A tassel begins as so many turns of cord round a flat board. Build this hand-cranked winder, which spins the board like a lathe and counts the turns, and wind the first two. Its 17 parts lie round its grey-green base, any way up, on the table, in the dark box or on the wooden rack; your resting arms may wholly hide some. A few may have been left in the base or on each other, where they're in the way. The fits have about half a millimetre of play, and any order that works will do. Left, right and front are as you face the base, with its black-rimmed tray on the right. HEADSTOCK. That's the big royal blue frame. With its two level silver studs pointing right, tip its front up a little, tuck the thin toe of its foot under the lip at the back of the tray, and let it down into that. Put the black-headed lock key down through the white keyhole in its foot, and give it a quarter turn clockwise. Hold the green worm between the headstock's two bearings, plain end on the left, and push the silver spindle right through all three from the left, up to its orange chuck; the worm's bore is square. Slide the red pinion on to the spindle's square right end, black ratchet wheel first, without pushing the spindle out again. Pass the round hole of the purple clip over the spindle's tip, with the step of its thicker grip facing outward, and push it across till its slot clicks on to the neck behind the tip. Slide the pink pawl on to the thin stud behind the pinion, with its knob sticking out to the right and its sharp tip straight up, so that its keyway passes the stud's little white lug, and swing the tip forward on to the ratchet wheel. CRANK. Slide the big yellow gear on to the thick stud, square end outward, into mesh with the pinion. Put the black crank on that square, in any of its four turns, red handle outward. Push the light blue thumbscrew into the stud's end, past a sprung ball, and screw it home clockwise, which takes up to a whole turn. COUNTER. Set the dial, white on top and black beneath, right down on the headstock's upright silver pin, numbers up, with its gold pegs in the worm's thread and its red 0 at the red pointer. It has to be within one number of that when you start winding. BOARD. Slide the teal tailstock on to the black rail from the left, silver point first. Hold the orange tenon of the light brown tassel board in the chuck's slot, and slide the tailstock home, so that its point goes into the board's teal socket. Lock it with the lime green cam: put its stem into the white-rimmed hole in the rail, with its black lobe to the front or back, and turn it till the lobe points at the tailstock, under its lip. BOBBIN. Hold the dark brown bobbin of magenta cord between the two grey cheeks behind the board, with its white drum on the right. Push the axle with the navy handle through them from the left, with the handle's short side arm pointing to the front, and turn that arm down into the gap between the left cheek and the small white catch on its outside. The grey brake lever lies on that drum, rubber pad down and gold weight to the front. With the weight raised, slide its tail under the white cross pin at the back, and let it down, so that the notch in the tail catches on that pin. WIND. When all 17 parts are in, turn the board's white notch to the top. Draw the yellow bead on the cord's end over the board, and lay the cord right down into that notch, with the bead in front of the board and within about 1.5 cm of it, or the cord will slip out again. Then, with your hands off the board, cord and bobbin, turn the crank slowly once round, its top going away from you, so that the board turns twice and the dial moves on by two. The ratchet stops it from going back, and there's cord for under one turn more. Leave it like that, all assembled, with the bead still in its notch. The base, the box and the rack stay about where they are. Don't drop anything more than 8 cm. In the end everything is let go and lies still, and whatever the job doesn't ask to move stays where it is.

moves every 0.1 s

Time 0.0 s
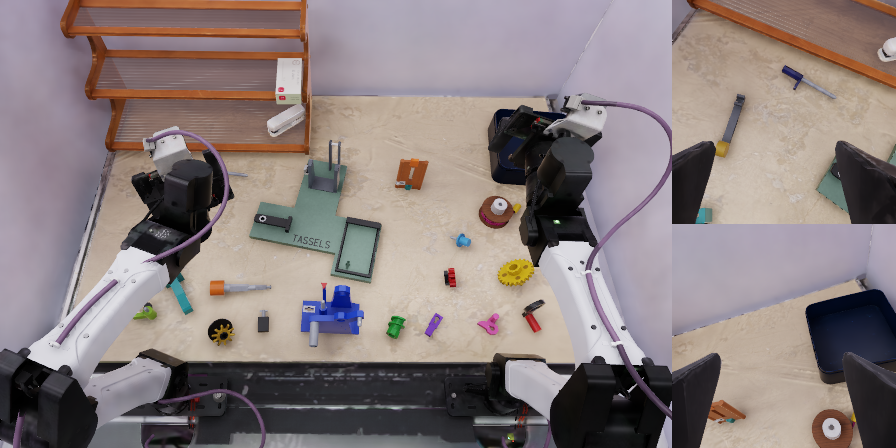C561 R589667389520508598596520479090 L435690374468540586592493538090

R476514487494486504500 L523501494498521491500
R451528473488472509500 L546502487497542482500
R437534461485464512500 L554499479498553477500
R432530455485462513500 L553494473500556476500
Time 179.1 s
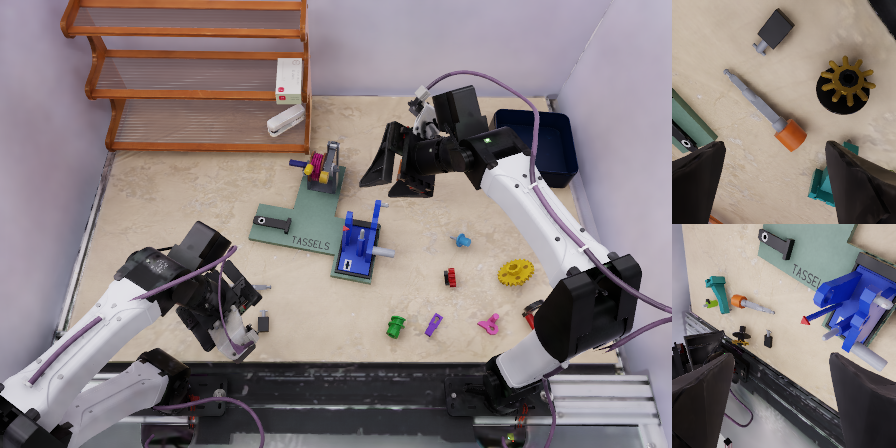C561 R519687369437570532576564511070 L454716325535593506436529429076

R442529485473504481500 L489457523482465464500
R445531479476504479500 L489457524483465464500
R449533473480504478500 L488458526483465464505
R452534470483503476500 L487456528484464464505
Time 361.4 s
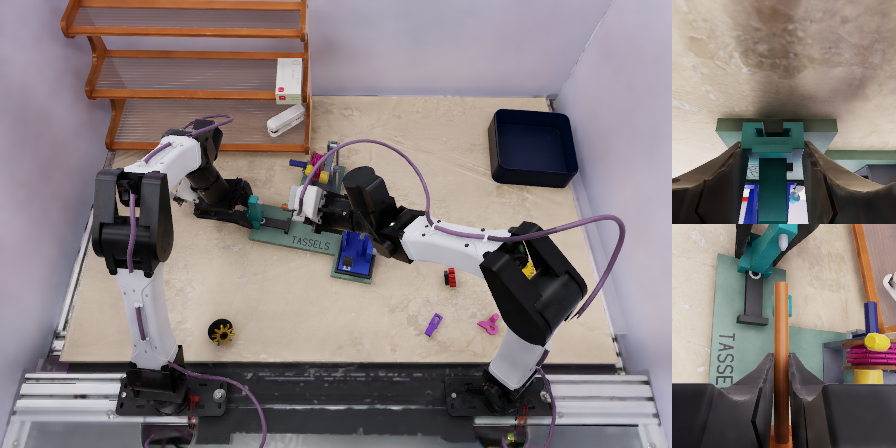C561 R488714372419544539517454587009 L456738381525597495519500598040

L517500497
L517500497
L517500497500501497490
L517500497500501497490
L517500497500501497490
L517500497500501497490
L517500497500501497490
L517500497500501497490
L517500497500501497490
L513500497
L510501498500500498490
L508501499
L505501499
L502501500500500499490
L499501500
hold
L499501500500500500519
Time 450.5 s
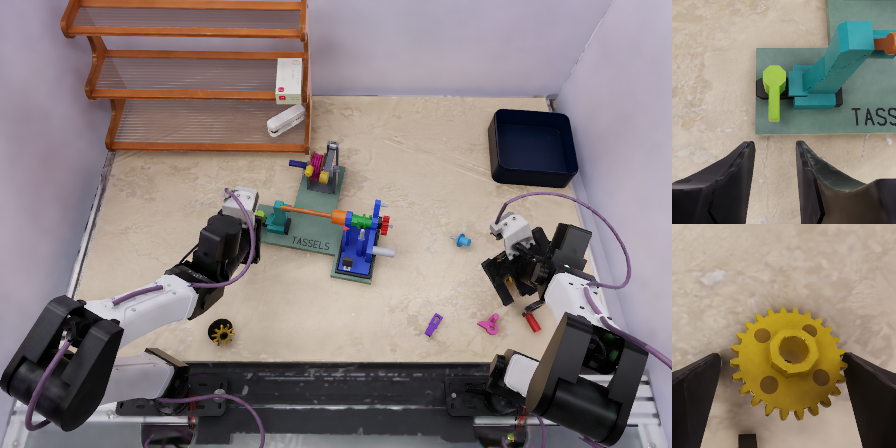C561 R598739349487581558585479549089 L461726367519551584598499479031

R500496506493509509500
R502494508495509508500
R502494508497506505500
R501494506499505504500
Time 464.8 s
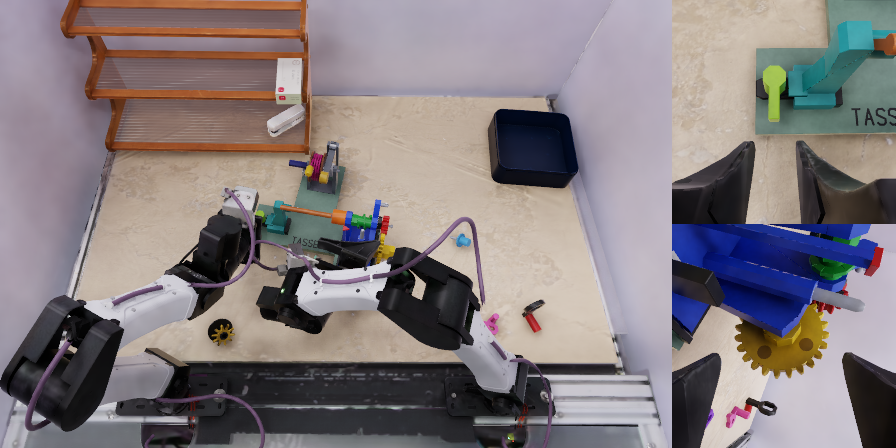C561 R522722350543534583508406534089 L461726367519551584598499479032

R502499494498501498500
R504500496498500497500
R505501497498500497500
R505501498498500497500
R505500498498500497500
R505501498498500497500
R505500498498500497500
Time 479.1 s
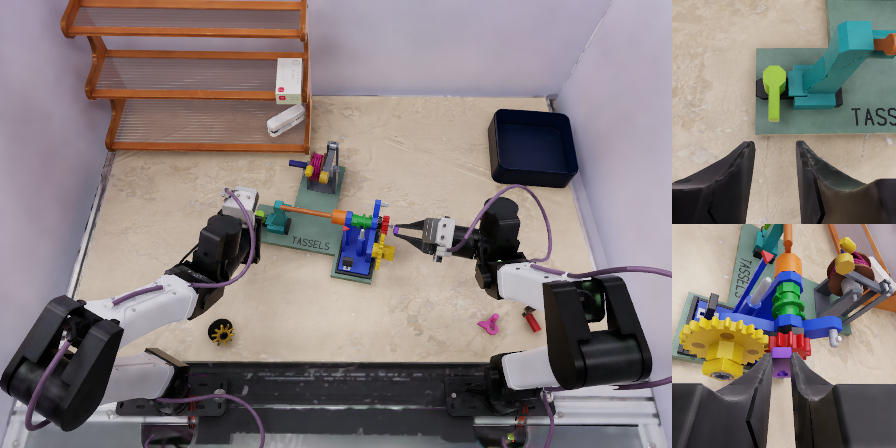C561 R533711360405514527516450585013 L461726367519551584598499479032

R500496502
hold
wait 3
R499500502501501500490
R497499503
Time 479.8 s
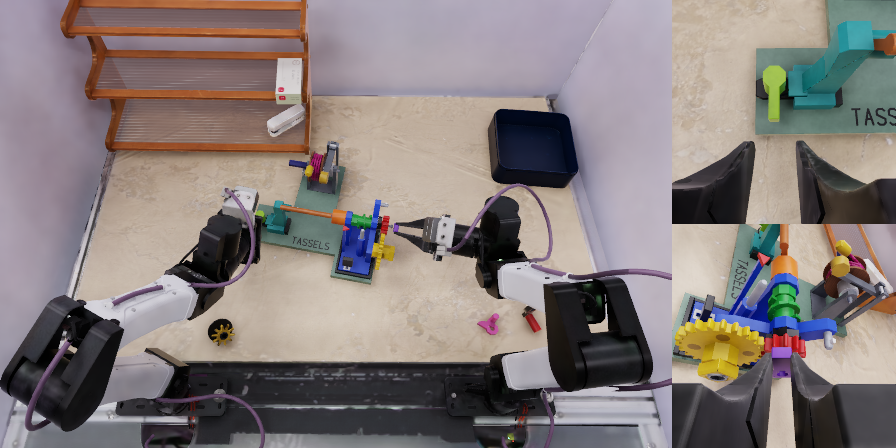C561 R533711360405514527517449584013 L461726367519551584598499479032

R495499502
R494499502
R496499502
R497499502
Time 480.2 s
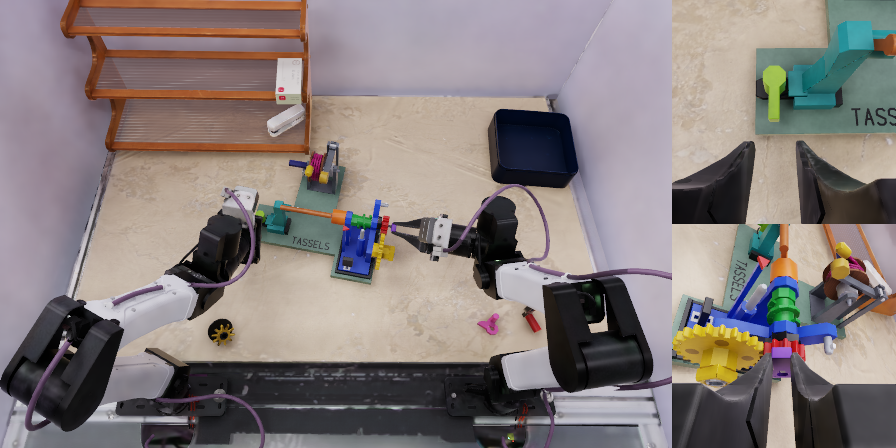C561 R532711360405515528516448584013 L461726367519551584598499479032

R499500502
hold
hold
hold
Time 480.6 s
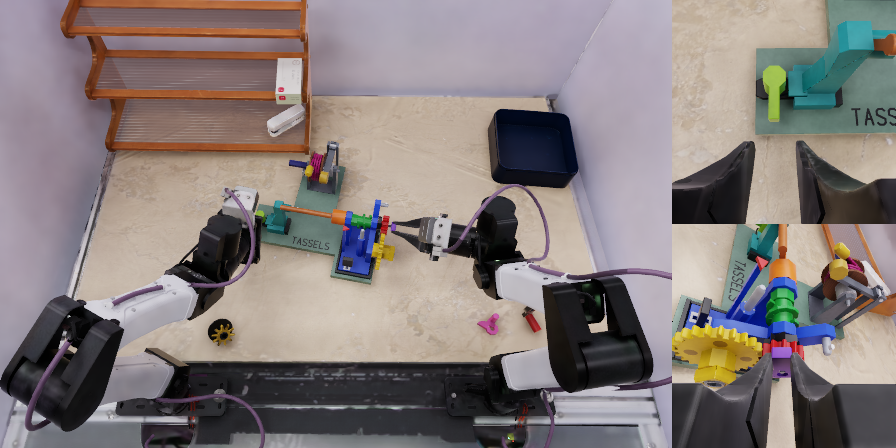C561 R531710361405514528517447583013 L461726367519551584598499479032

hold
hold
hold
hold
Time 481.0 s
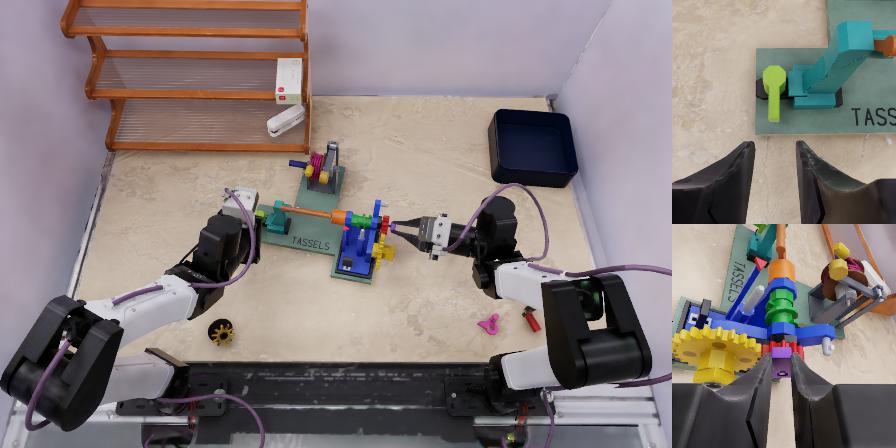C561 R531710361405514528517448584013 L461726367519551584598499479032

hold
hold
R499500500
R497500501502500499490
R496500500
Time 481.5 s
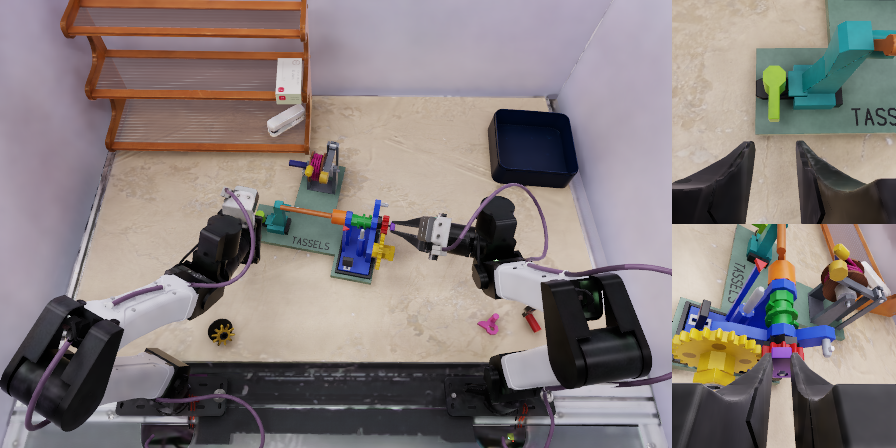C561 R531710361405514528517448584013 L461726367519551584598499479032

R495500499502500499490
R497500499
hold
hold
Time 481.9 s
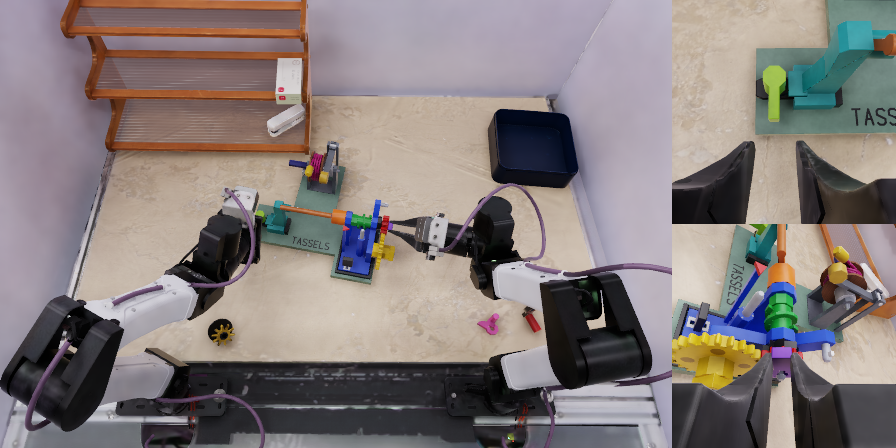C561 R530710361405514528517447583013 L461726367519551584598499479032

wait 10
R500502499
R500503499499499500490
R501504500
R501505502
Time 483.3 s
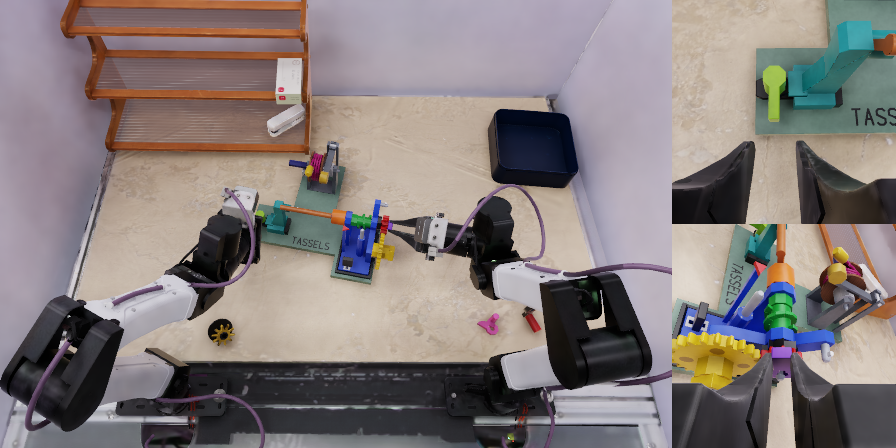C561 R530710361405514528517446582013 L461726367519551584598499479032

R501507503
R501508503
R501509504
R502510505
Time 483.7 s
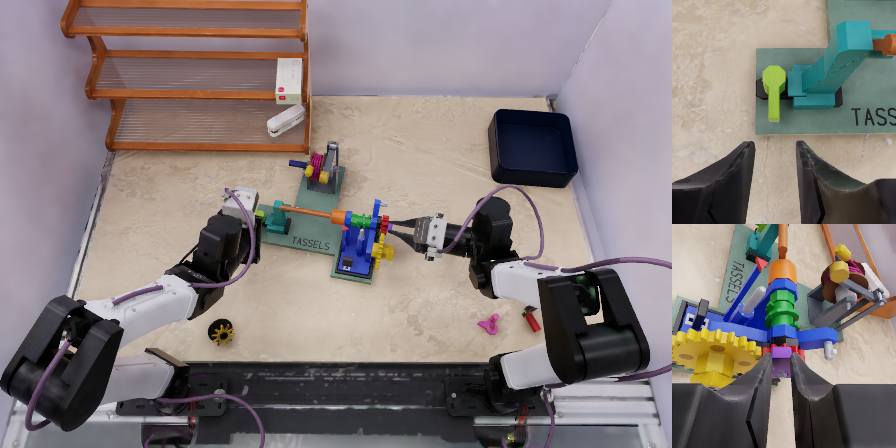C561 R530711361405514528516446582013 L461726367519551584598499479032

R502508504
R502508504
R501505502
R501504502
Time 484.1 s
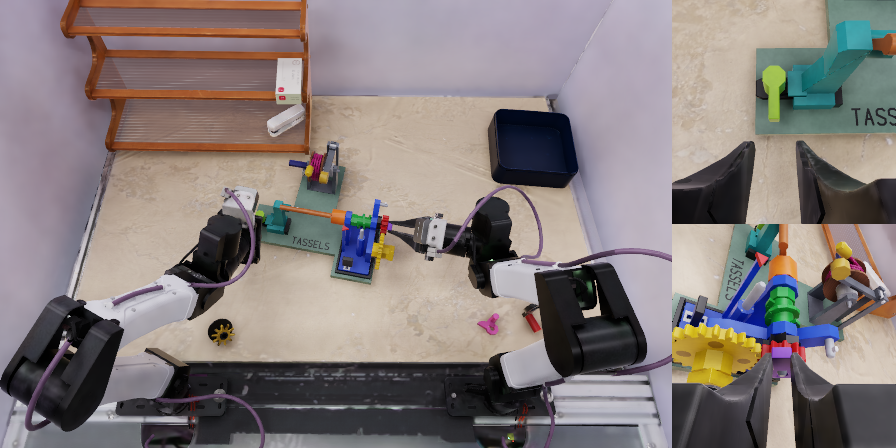C561 R530712362405514528516445582013 L461726367519551584598499479032

R502504502
R502504502
R501503501
R501503501
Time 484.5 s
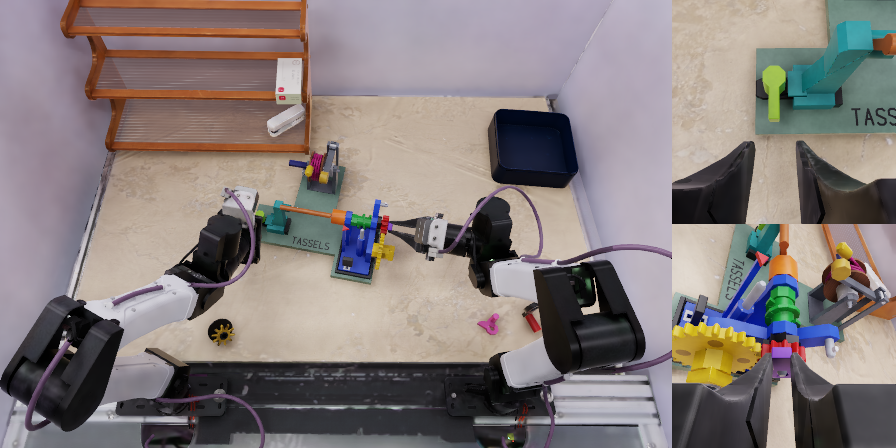C561 R530713362405514527515445582013 L461726367519551584598499479032

R501503501
R501503501
R500503501
R500502501
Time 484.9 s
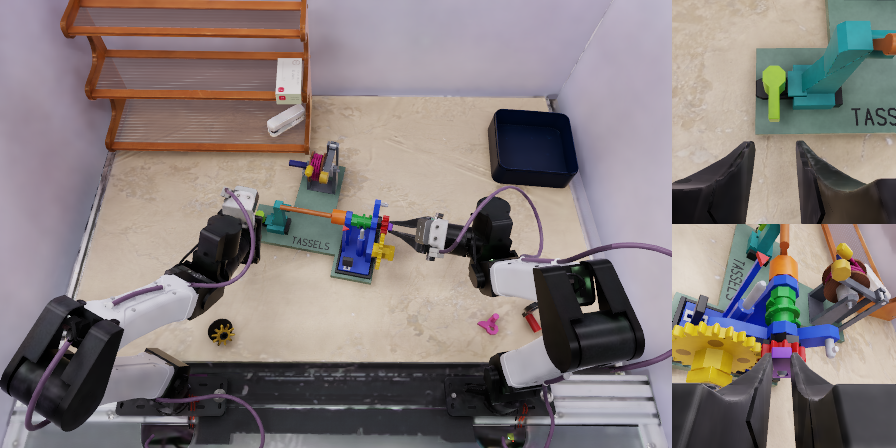C561 R530713362404513527515445582013 L461726367519551584598499479032

R500503501
R500502501
R500502501
R500503501
R500502501
R500501501
R500500500501500500490
R500500499501500500524
R500500500501500500524
R500500500501500500522
R500497499
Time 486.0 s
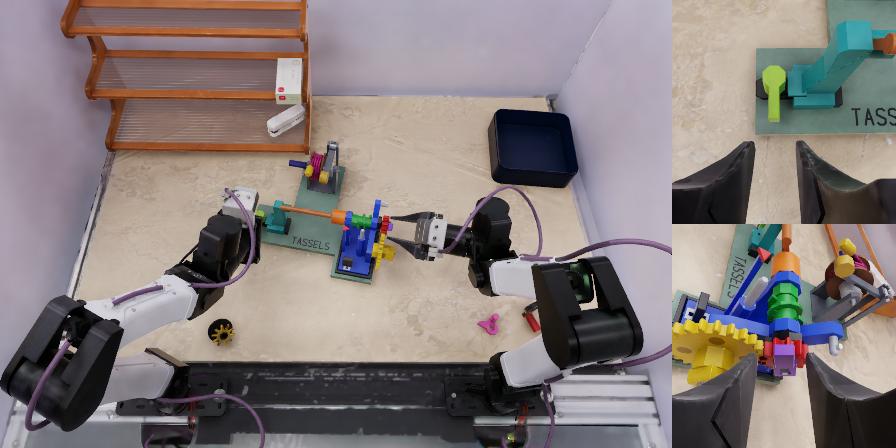C561 R530714362405514527515446583036 L461726367519551584598499479032

R500495499
R500495499
R500495499
R506496495501498500500
R512497491
R512497490500497500500
R513498490
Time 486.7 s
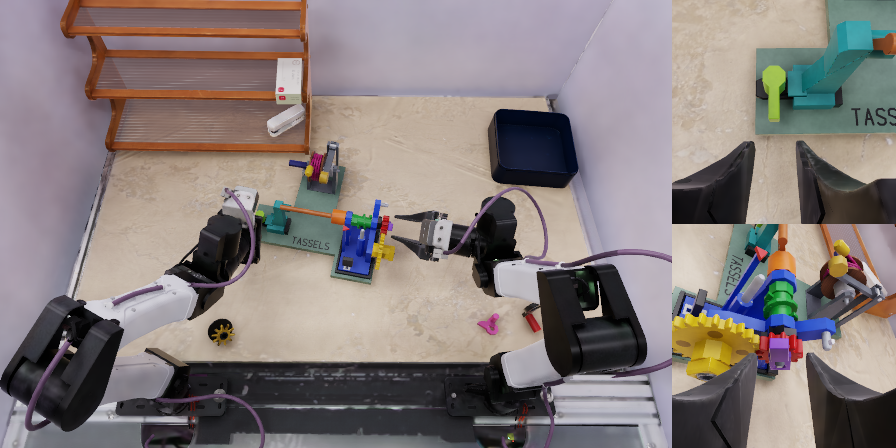C561 R532712362405513527515444582036 L461726367519551584598499479032

R512501490498497500500
R513501491
R512499492
R510498492499498501500
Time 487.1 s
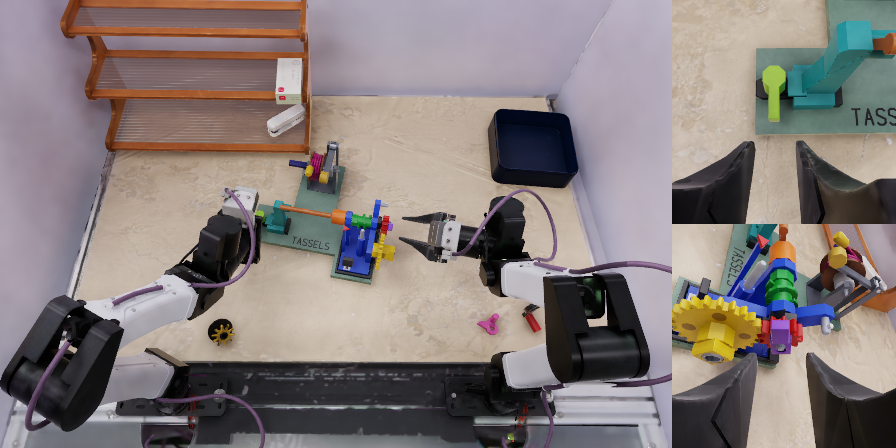C561 R536712361405514527515445582036 L461726367519551584598499479032

R509498492
R509497493
R509498493499498501500
R506498493
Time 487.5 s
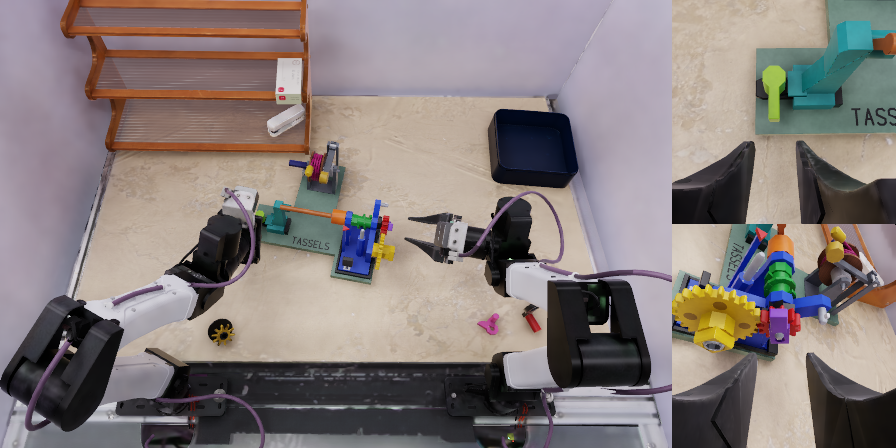C561 R539712361405514528516444582036 L461726367519551584598499479032

R503498493
R501498494
R500498495
R500498495
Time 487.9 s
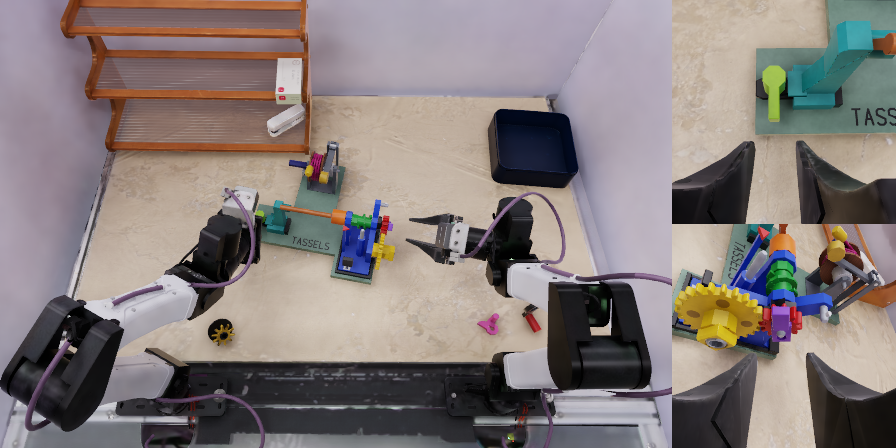C561 R539712360405514528515444582036 L461726367519551584598499479032

R501498495
R501498496
R501498497
R499499498
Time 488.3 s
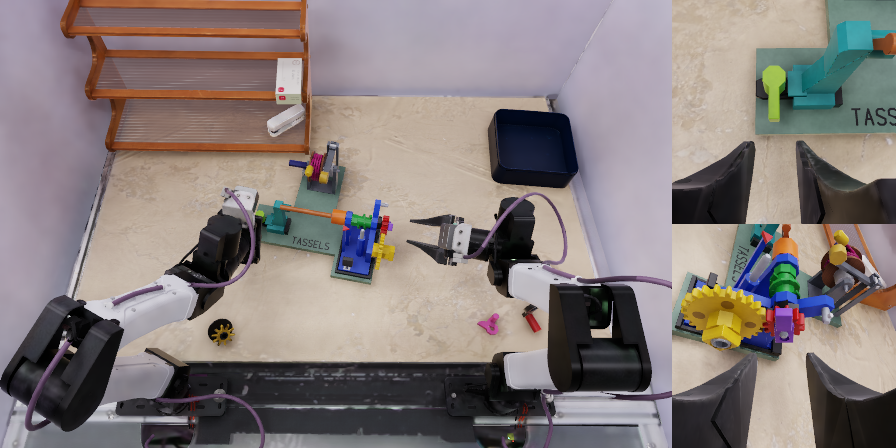C561 R539712359404514526515445582036 L461726367519551584598499479032

hold
hold
hold
R507523504482512493500
R515546508464523486500
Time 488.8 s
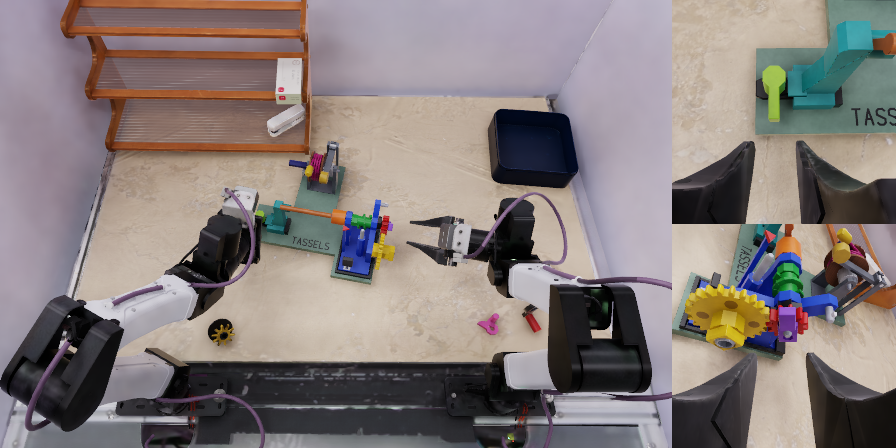C561 R540714359405516528516450585036 L461726367519551584598499479032

R521556507454529481500
R524557505451531478500
R528555493452530475500
R532555484453528472500
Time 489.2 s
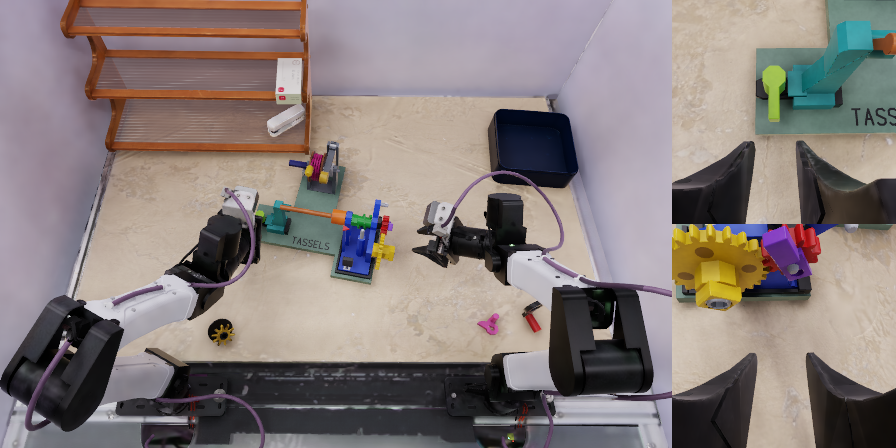C561 R545725360419545537532481593036 L461726367519551584598499479032

R537550472454527468500
R541545465456525466500
R546535456458523463500
R550527450459522460500
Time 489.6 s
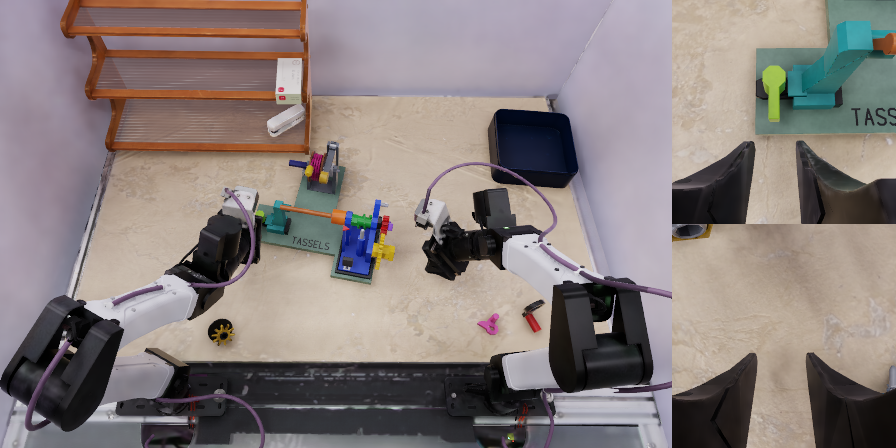C561 R554735352444578528549504587036 L461726367519551584598499479032

R555514445461519457500
R558504441463517455500
R563489440466513452500
R565477439468510450500
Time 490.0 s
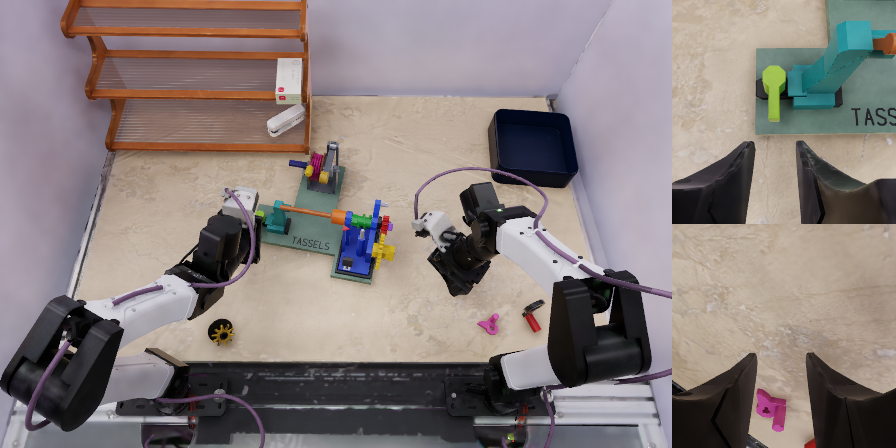C561 R567735338479598505563510577036 L461726367519551584598499479032

R558470450473506454500
R550467461478504459500
R536475473484502470500
R525484482490501479500
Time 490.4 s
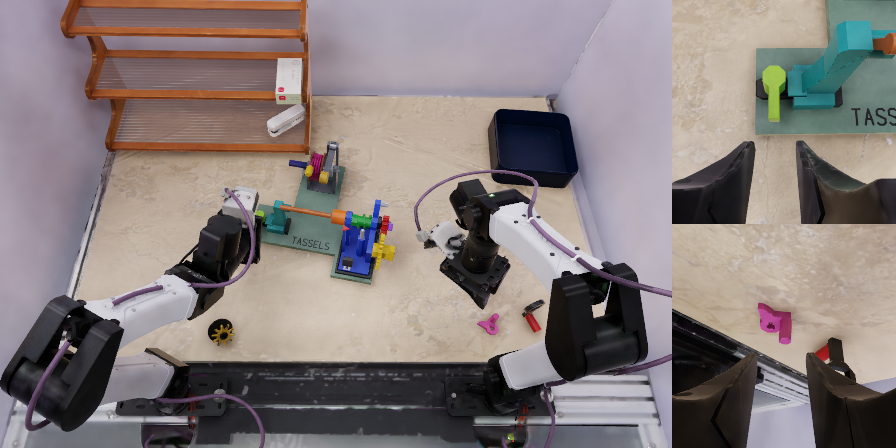C561 R578727330508599488567504574036 L461726367519551584598499479032

R517491488494501486500
R512495493496500490500
R509496496497500492500
R508497497497500493500
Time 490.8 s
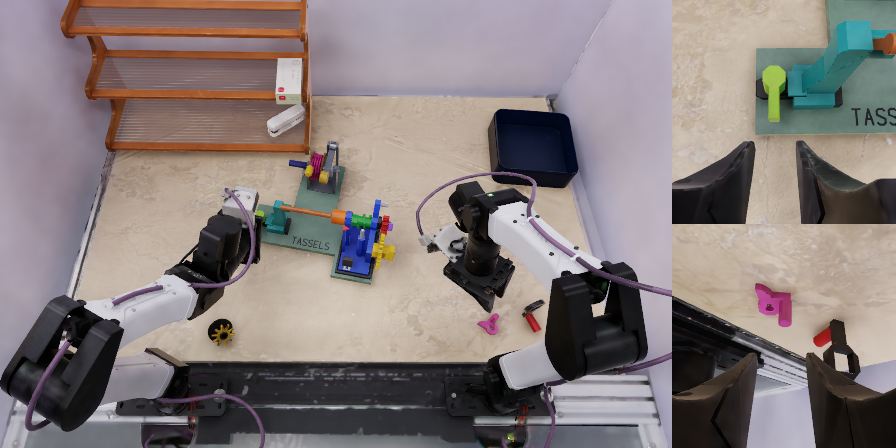C561 R580726327514598485568502574036 L461726367519551584598499479032

R507497498498500494500
R505498499499500496500
R502498500
hold
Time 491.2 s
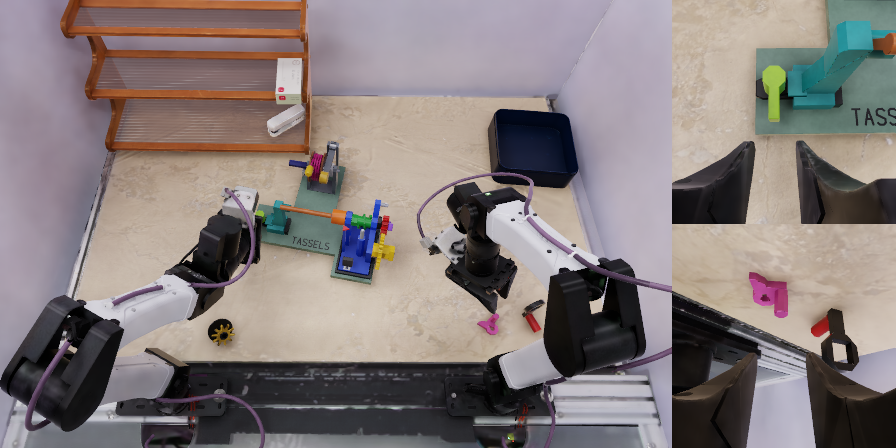C561 R582725327518597483568500574036 L461726367519551584598499479032

hold
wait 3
R500513502501499501500
R501523504503498501500
R501529505503498502500
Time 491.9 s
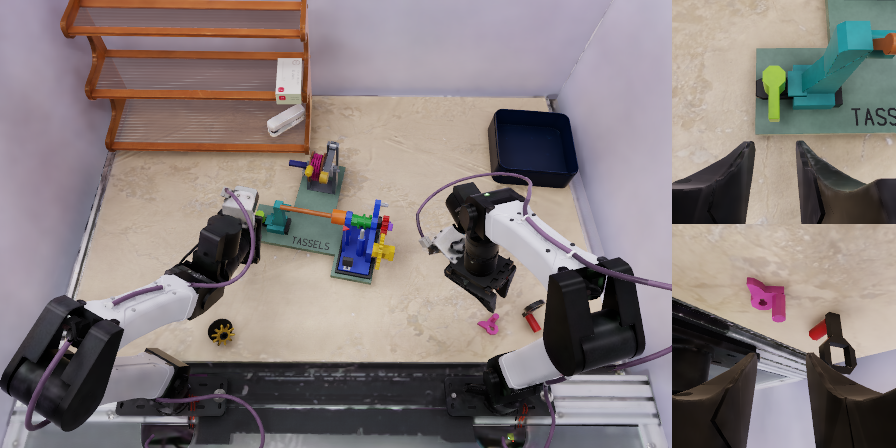C561 R581727327518597484568499574036 L461726367519551584598499479032

R503531500
R504527500501498501500
R504523498
R504520498
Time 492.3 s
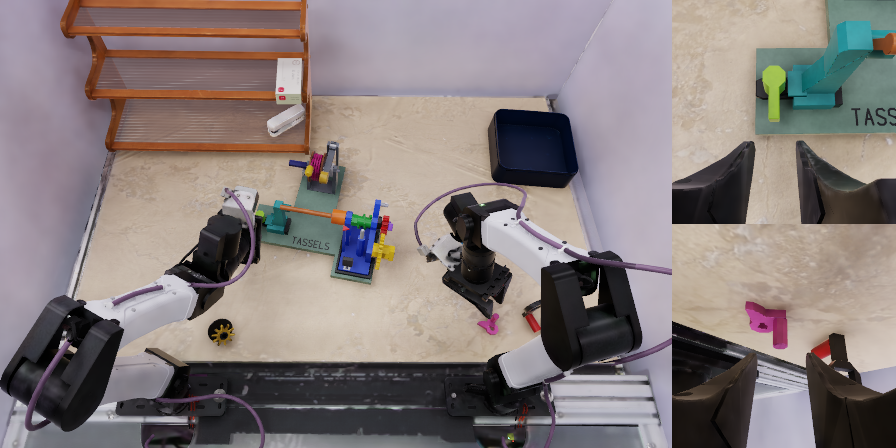C561 R582734327518597485567499574036 L461726367519551584598499479032

R505517497
R505515496499499500500
R506514495
R506514494
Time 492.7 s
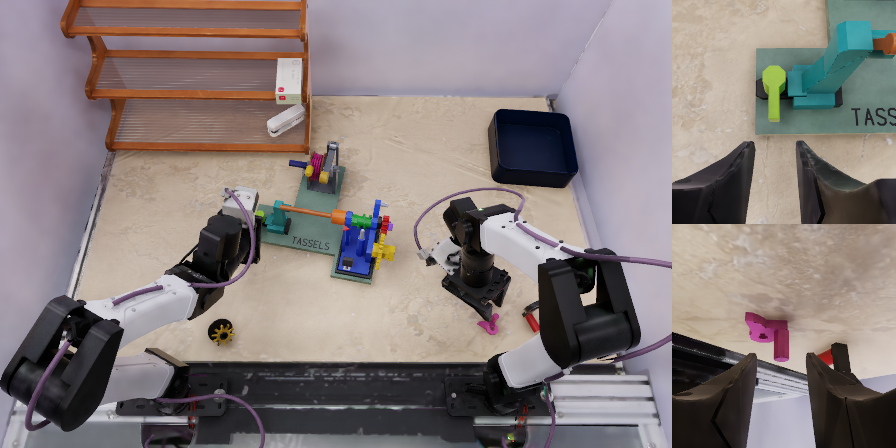C561 R582736326518597484567499575036 L461726367519551584598499479032

R506514493498499500500
R506511494
R505509496
R504507497
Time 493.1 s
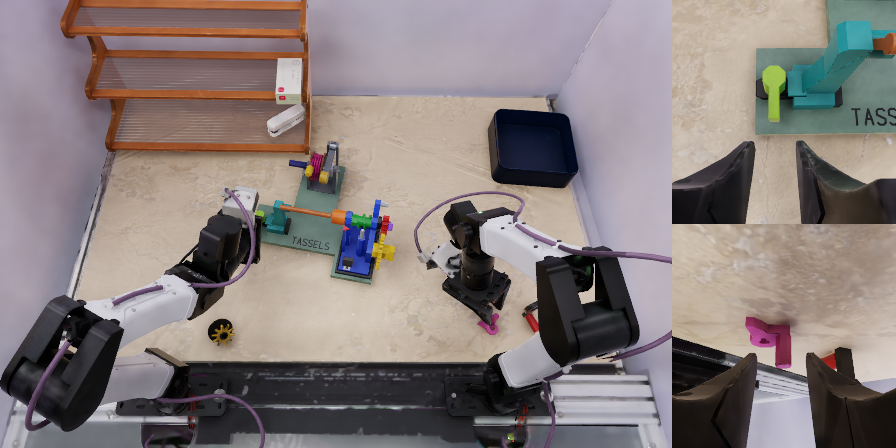C561 R583738325519597483566500575036 L461726367519551584598499479032

R504507497
R504506496
R504506496
R504505497
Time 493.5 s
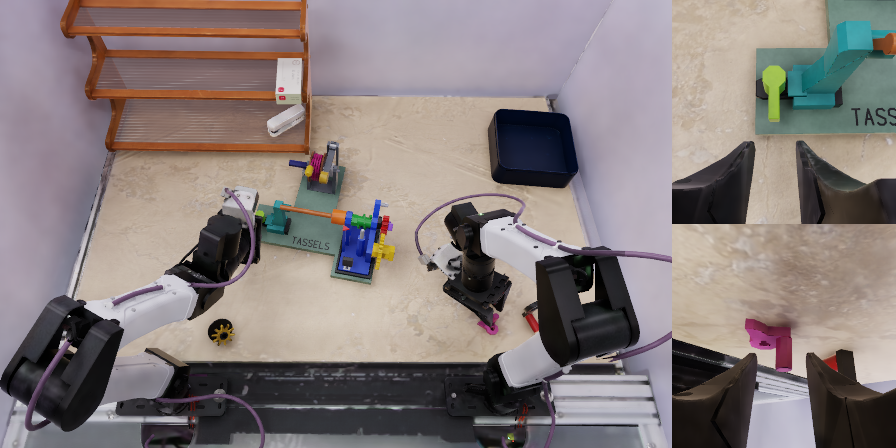C561 R583739324519597483566501575036 L461726367519551584598499479032

R502503499
R501502501
hold
hold
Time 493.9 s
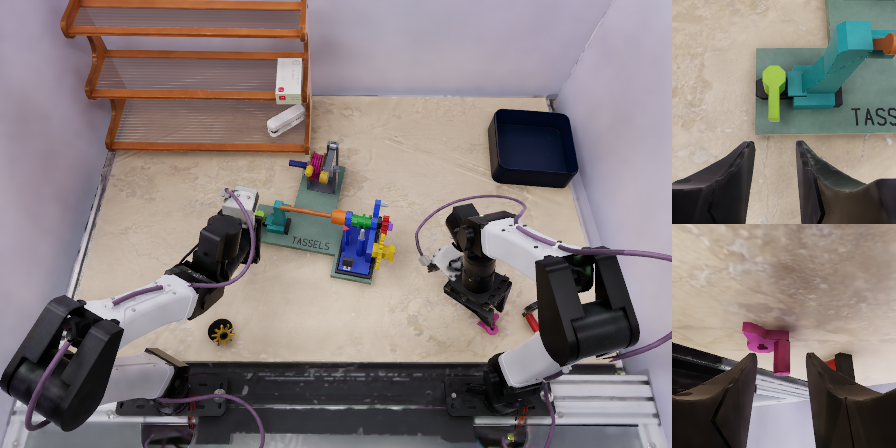C561 R584739325518597483566501575036 L461726367519551584598499479032

hold
hold
R500500499500501499464
R500500499500501499464
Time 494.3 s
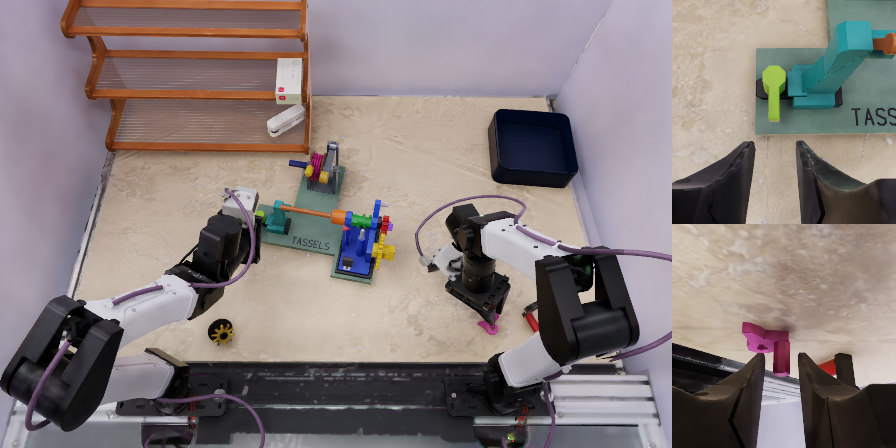C561 R584739325519597483566500576018 L461726367519551584598499479032

R500499499500501500476
R500500499500501500490
R500500499500500500490
R500500499500500500490
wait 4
R501487494497500499490
R502474489495500499490
R495461500499498505490
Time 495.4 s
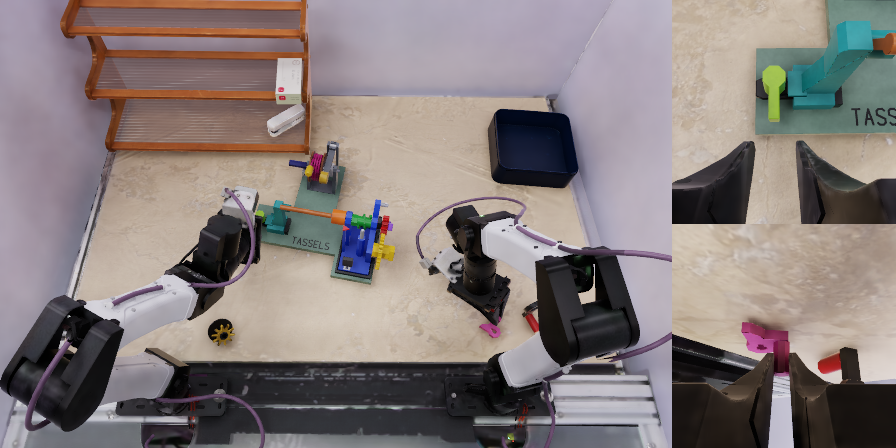C561 R584738322520596480566502575011 L461726367519551584598499479032

R486450516506496513490
R467454540516490529490
R453462551520485543490
R447469554522481550490
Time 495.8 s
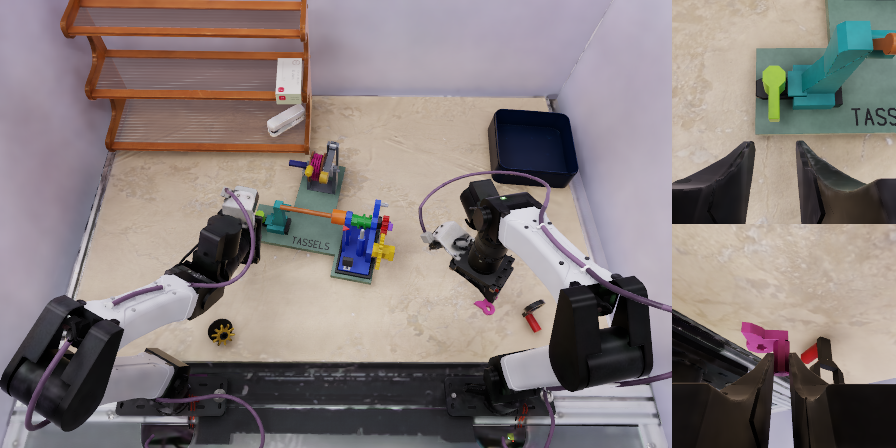C561 R578726332499600494561506579011 L461726367519551584598499479032

R444470558524480552490
R442467564528480552490
R441461569532481553490
R442457571533481553490
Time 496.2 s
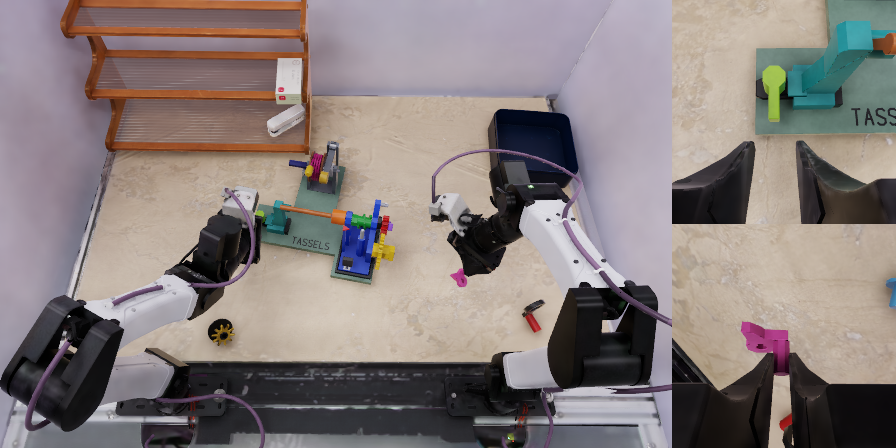C561 R567721345457590509547514587011 L461726367519551584598499479032

R443456571533482553490
R446455571534481553490
R448451570536482552490
R455453573537483547490
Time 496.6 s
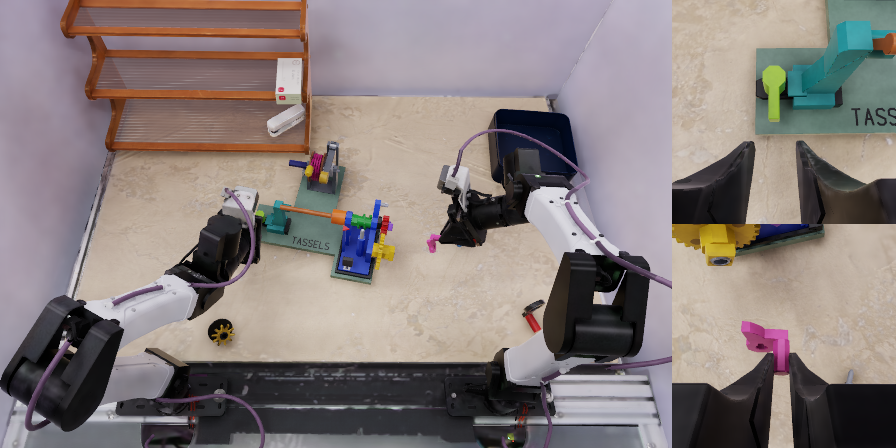C561 R555717361422560519532513594011 L461726367519551584598499479032

R460455576538486541490
R458462556528489532490
R455468533517491524490
R464471514510492517490
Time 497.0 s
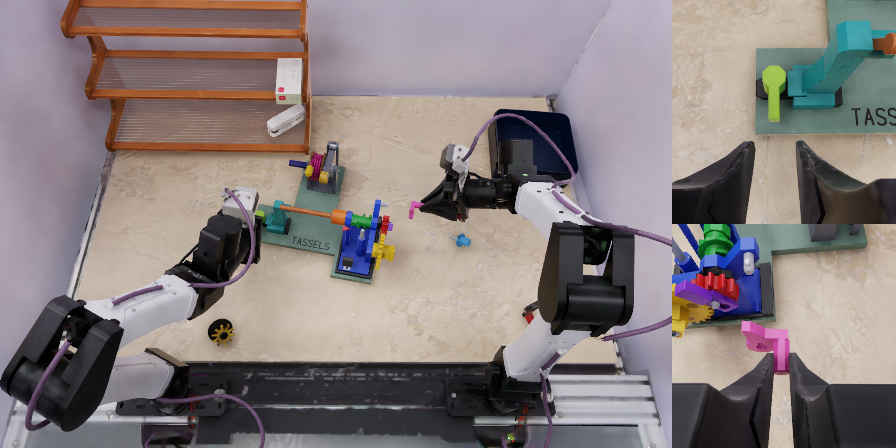C561 R545714376409535524526501597011 L461726367519551584598499479032

R472477504506492512490
R485480503505495509490
R491483503505496507490
R492484502505496507490
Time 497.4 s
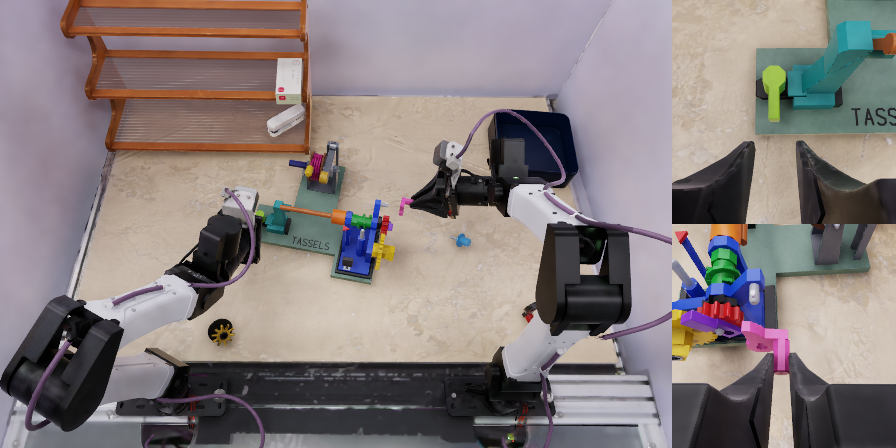C561 R542712377408531523524501597011 L461726367519551584598499479032

R492485500505495506490
R493487500504495506490
R494490499503496504490
R496493499502497503490
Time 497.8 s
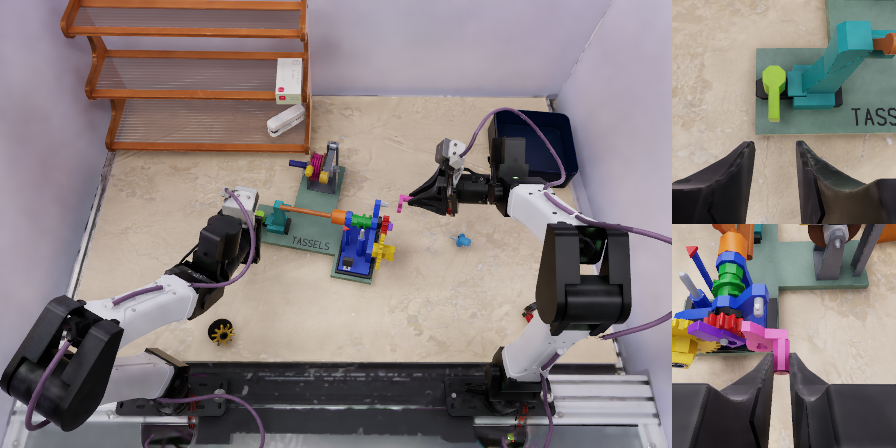C561 R540709377406526521521499598011 L461726367519551584598499479032

R498495500
R499497501
R499499501
R500499502
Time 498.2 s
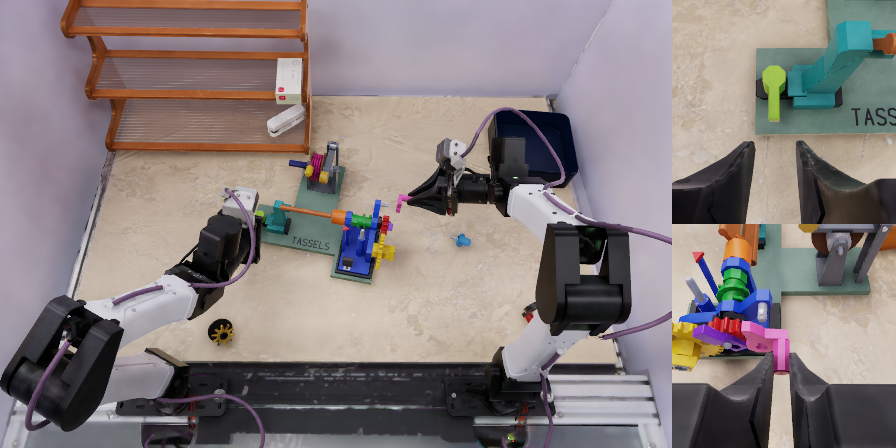C561 R540708377405524519520499598011 L461726367519551584598499479032

R500499502
R501499502
R501500502
hold
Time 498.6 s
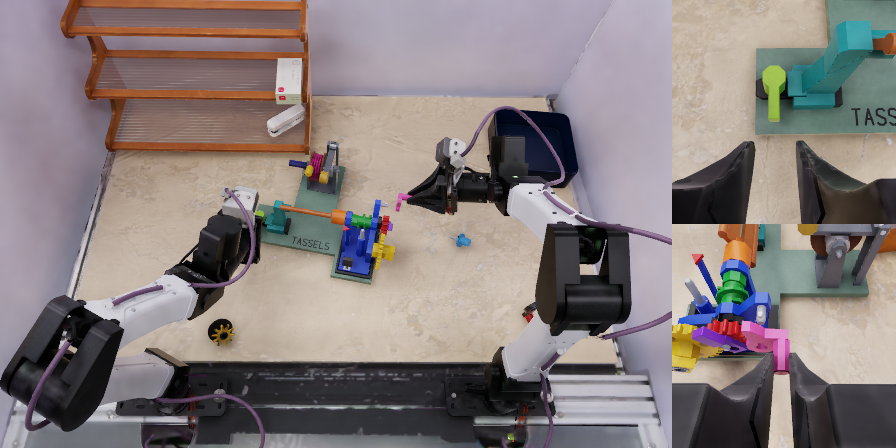C561 R540708377405524520520498598011 L461726367519551584598499479032

hold
R501502500
R501502500
R501502500
R498502502
R495502504500501499490
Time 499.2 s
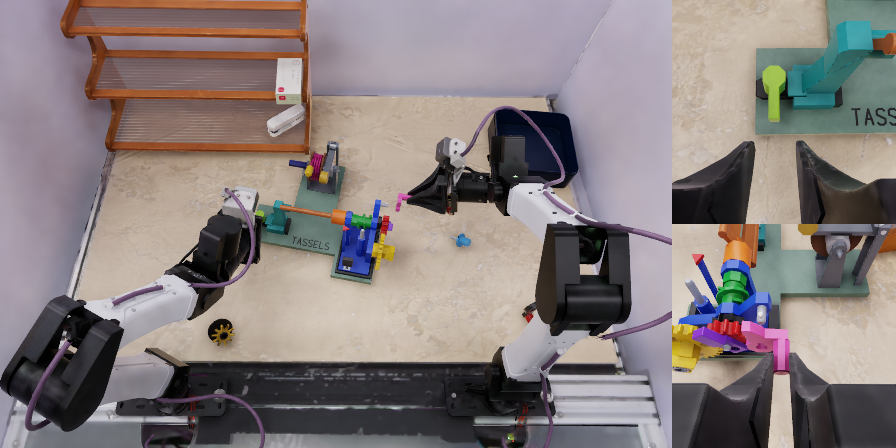C561 R540708377405524519520499598011 L461726367519551584598499479032

R494502505
R493503504
R494504503
R494505502
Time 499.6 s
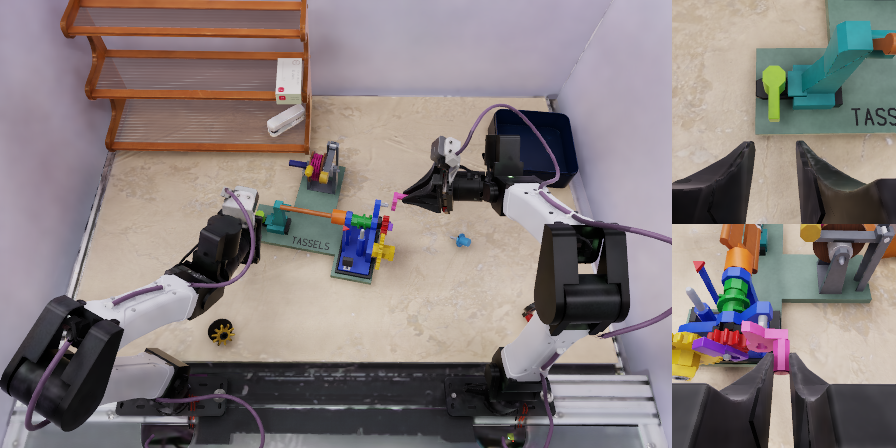C561 R537707377405524519519498598011 L461726367519551584598499479032

R496506501
R499507499
R501508499
R502508498
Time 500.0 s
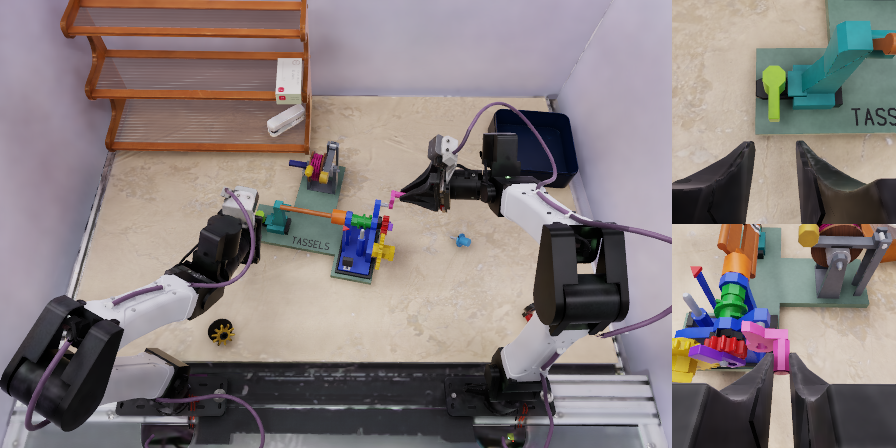C561 R536707378405524519519497598011 L461726367519551584598499479032

R502508498
R502508498
R501507498
R501503500
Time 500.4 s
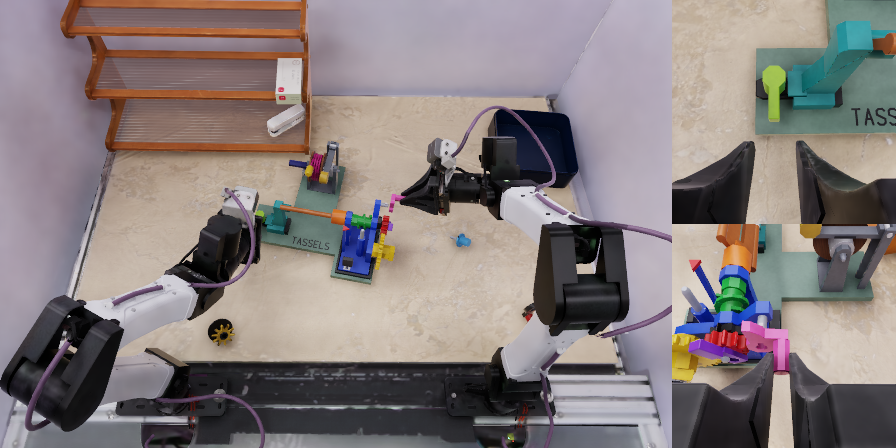C561 R536709377405525520520499598011 L461726367519551584598499479032

hold
hold
hold
hold
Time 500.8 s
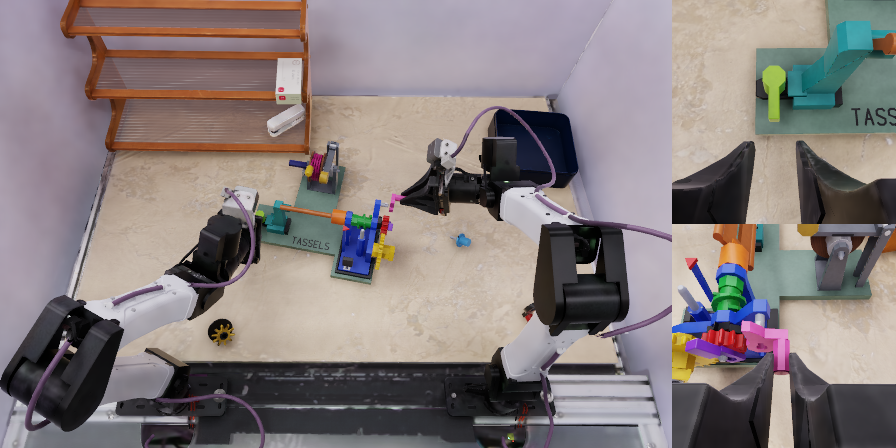C561 R536709377405525520521498598011 L461726367519551584598499479032

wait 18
R499500499
R498499499499499501490
R498499499
R498499499
R498499499
R498499499
R498499499
R498499499
hold
hold
hold
hold
